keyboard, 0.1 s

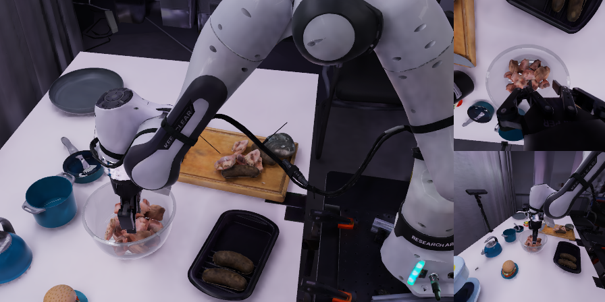R -216 870 751, -2 100 0, -3 0 -100, 57. Camera 970, 0 66 75, 100 0 0

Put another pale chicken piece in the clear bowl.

> d8 r6 w12 q2 z9
